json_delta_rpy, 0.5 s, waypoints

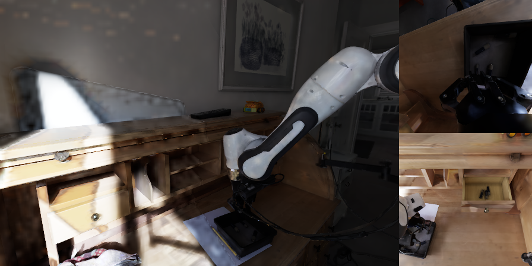R 588 96 68, -5 -21 -98, 19 96 -21, 26. Camera 179 679 539, 75 -63 -21, -65 -76 0

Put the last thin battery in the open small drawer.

{"arm": {"position": {"x": 3.6, "y": 1.7, "z": -45.5}, "rotation": {"roll": 0.3, "pitch": -1.1, "yaw": 0.0}, "grip": 0.32}}
